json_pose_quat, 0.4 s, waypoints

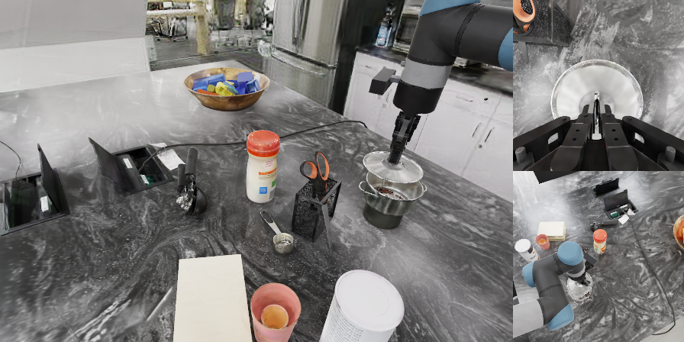R 434 -42 176, 0 0 -100, 3 -100 0, 4. Camera 390 577 504, 43 -69 -58, -83 -55 4
{"arm": {"position": [0.434, -0.042, 0.176], "rotation": [0.002, -1.000, -0.014, 0.000], "gripper": 0.004}}

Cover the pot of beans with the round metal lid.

{"arm": {"position": [0.418, -0.049, 0.158], "rotation": [0.002, -1.000, -0.001, 0.000], "gripper": 0.000}}
